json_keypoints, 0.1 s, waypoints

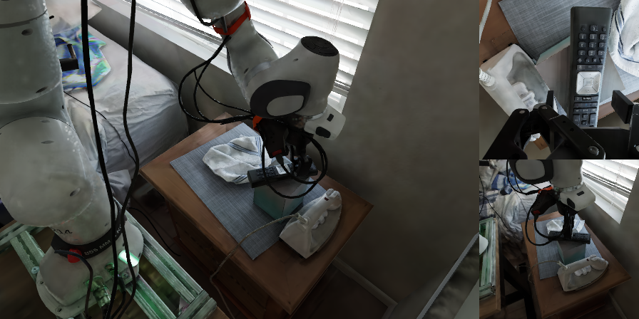R 437 -174 189, 2 5 -100, 55 83 5, 72. Camera -24 -414 792, 49 44 -76, 67 -75 0
{"arm": {"points": [434.7, -180.5, 308.7, 411.1, -212.5, 186.4, 462.2, -135.9, 191.3]}}

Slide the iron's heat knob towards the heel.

{"arm": {"points": [446.5, -251.3, 317.0, 434.2, -261.7, 191.7, 470.0, -193.2, 207.3]}}
